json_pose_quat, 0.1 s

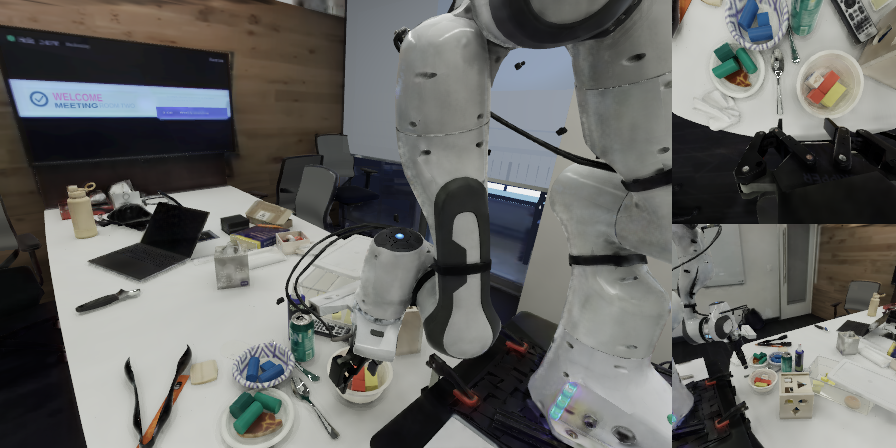R 316 201 126, 23 -1 -97, -7 -100 0, 75. Camera -39 578 640, 71 -62 -33, -65 -76 2
{"arm": {"position": [0.316, 0.201, 0.126], "rotation": [0.002, 0.992, -0.037, 0.117], "gripper": 0.075}}

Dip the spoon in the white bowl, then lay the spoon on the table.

{"arm": {"position": [0.322, 0.231, 0.097], "rotation": [0.004, 0.993, -0.041, 0.113], "gripper": 0.037}}
